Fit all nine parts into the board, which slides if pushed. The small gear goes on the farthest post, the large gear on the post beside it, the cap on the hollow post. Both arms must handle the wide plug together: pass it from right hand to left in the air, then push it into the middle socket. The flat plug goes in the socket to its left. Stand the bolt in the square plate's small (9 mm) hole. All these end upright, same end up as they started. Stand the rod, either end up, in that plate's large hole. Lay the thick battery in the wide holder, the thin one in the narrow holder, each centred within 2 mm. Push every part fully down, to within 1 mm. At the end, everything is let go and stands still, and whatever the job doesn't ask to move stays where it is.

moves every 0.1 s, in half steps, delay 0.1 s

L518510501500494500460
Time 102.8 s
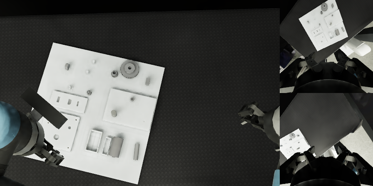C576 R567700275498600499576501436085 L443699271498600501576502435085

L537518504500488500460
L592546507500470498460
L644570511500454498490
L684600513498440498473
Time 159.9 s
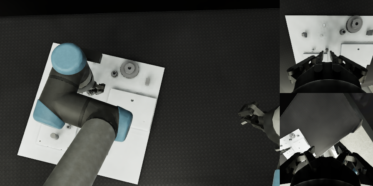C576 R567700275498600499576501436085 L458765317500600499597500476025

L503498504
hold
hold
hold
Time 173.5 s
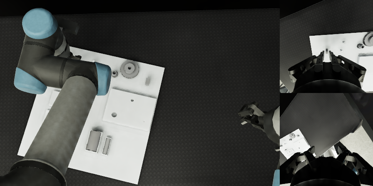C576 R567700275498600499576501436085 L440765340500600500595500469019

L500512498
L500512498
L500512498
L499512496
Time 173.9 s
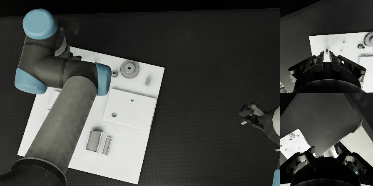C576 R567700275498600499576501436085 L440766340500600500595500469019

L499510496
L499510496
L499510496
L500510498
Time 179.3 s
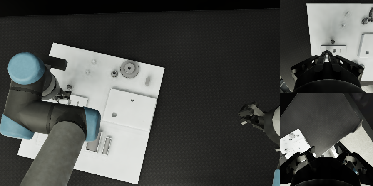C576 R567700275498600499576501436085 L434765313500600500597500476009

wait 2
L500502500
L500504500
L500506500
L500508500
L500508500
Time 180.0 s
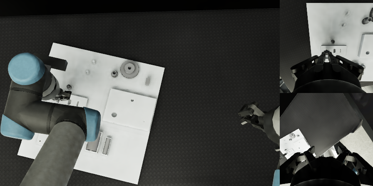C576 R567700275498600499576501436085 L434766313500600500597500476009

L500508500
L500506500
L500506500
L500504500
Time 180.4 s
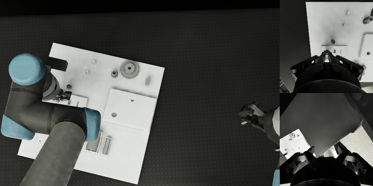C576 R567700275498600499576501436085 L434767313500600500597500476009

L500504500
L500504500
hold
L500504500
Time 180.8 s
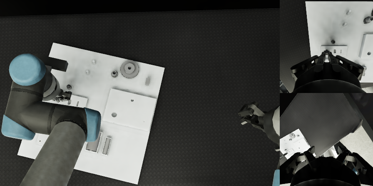C576 R567700275498600499576501436085 L434767313500600500597500476009

hold
L500504500
hold
L500504500
L500506500
L500506500
L500506500
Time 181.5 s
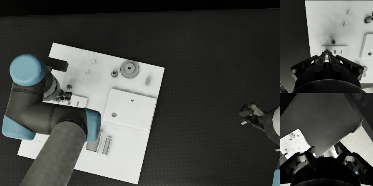C576 R567700275498600499576501436085 L434768313500600500597500476009

L500506500
L500508500
L500508500
L500506500
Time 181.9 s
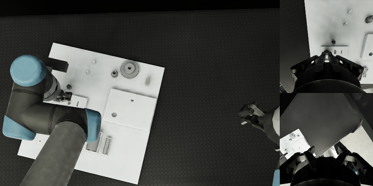C576 R567700275498600499576501436085 L434769313500600500597500476009

L500506500
L500506500
L500504500
hold
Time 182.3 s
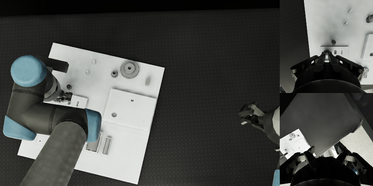C576 R567700275498600499576501436085 L434770313500600500597500476009

hold
hold
L500500500500500500514
L500500500500500500508
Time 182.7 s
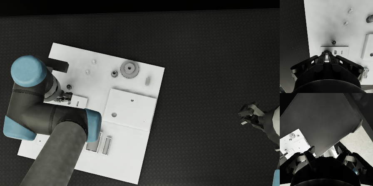C576 R567700275498600499576501436085 L434770313500600500597500476009

L500500500500500500508
L500500500500500500508
hold
hold
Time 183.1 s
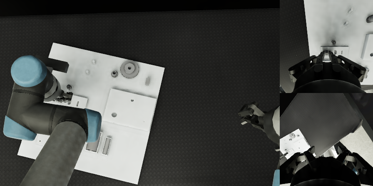C576 R567700275498600499576501436085 L434770313500600500597500476018

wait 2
L500480500
L500460500
L500442500
L500428502
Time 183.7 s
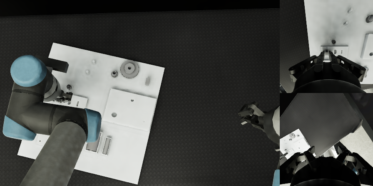C576 R567700275498600499576501436085 L434769312500600500597500476017

L511438508500500500510
L522454513500500500510
L555470530502500500510
L586482543502500500510
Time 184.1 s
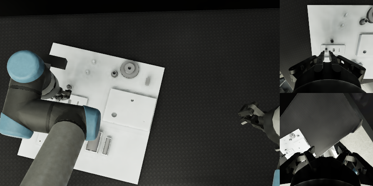C576 R567700275498600499576501436085 L435762313500600499597500476021

L623488559
L649492571
L669494578
L680496584
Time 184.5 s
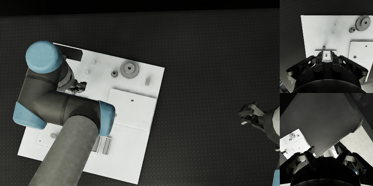C576 R567700275498600499576501436085 L447761319500600500597500476027

L673500581
L666506576
L634518562
L605530548
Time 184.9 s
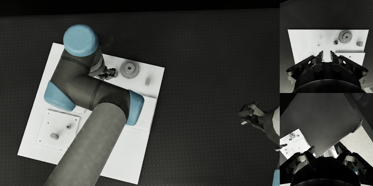C576 R567700275498600499576501436085 L468761329500600500597500476027

L570532531
L542528520
L524520510
L513510506
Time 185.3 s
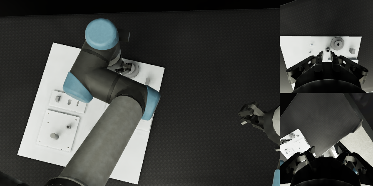C576 R567700275498600499576501436085 L477765333500600500597500476027

L507504505
L505500503
L505500503
L503498504
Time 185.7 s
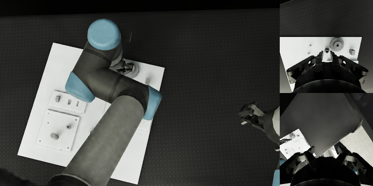C576 R567700275498600499576501436085 L478766333500600500597500476027

hold
hold
hold
hold
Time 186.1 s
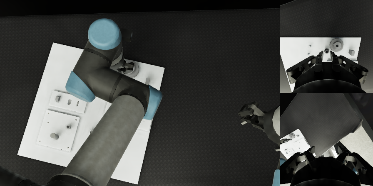C576 R567700275498600499576501436085 L479766334500600500597500476027

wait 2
L500502498
L500504498
L500506498
L500508498
L500510498
L500510498
L500510498
L500510498
L499510496
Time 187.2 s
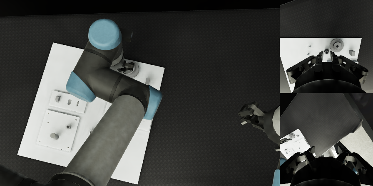C576 R567700275498600499576501436085 L479766334500600501597500476027

L499510496
L499510496
L499510496
L500510498
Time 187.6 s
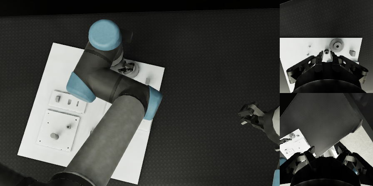C576 R567700275498600499576501436085 L479767334500600501597500476027

L500512498
L500512498
L500510498
L499510496
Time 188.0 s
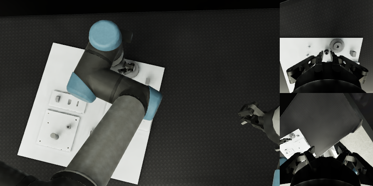C576 R567700275498600499576501436085 L479768334500600501597500476027

L499510496
L499510496
L500508498
L500506498
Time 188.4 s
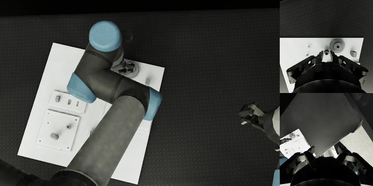C576 R567700275498600499576501436085 L479769334500600501597500476027

L500504498
L500504498
L500504498
hold
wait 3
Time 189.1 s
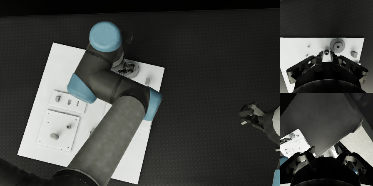C576 R567700275498600499576501436085 L479770334500600500597500476027

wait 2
L500498500500500500473
L500498500500500500473
L500498500500500500473
hold
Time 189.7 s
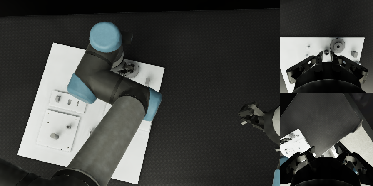C576 R567700275498600499576501436085 L479770333500600500597500476021

L500498500500500500486
L500498500500500500486
L500482500500500500486
L500466500
L485450508
L473438519
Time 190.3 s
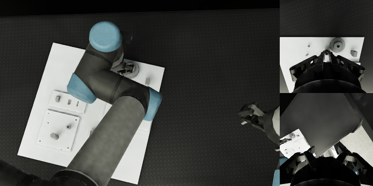C576 R567700275498600499576501436085 L479768333500600500597500476014

L434450543
L399464565
L395482568
L403496562
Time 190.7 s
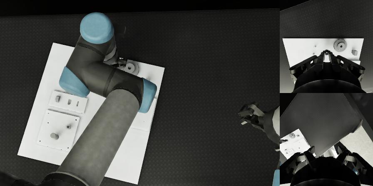C576 R567700275498600499576501436085 L472763337500600500597500476014

L430502544
L456506527
L476504516
L487504508
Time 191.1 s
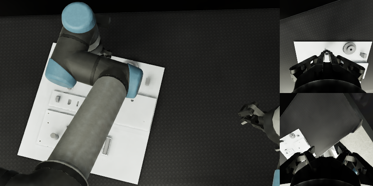C576 R567700275498600499576501436085 L463763342500600500597500476014

L493502505
L497502505
L499500504
hold
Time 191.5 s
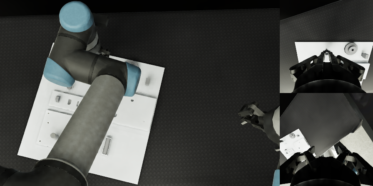C576 R567700275498600499576501436085 L462763343500600500597500476014

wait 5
L500502498
L500504498
L500506498
L500508498
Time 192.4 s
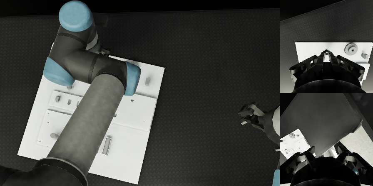C576 R567700275498600499576501436085 L462763344500600500597500476014

L499510496
L499510496
L499510496
L499510496
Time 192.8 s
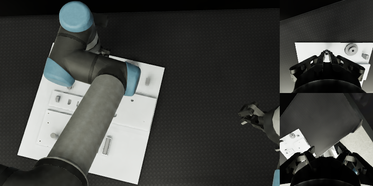C576 R567700275498600499576501436085 L462764344500600501597500476014

L499510496
L499510496
L499508496
L499508496
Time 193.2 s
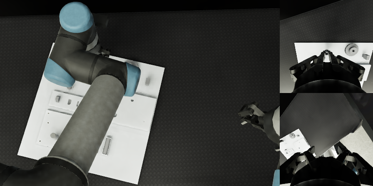C576 R567700275498600499576501436085 L462764344500600501597500476014

L499508496
L499508496
L500508498
L500506498
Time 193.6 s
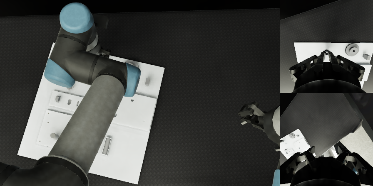C576 R567700275498600499576501436085 L462765344500600501597500476014

L500506500
L502508502
L502508502
L502508502
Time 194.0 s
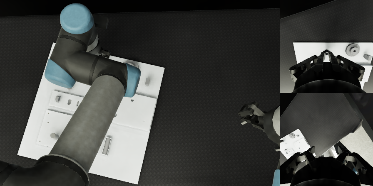C576 R567700275498600499576501436085 L462766344500600500597500476014

L500508502
L500508502
L500506502
L500506500
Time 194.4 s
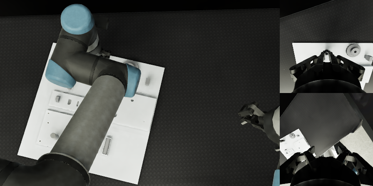C576 R567700275498600499576501436085 L462767344500600500597500476014

L500506500
L500506500
L500506500
L500506500
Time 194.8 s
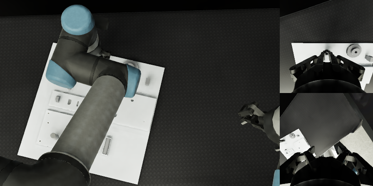C576 R567700275498600499576501436085 L462768344500600500597500476014

L500506500
L500506500
L500506500
L500506500
